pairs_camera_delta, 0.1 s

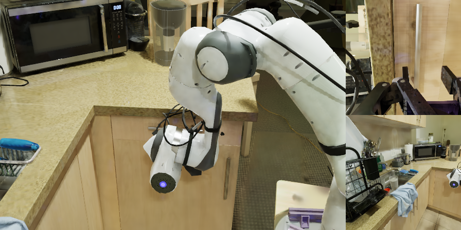R 7 82 1335, 10 -30 95, -1 95 31, 50. Camera 646, 0 -87 -49

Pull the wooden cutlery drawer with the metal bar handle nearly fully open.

position x=+0 y=-2 z=+9 rotation rx=+1.2 ry=-0.2 rz=+0.2 grip=+1
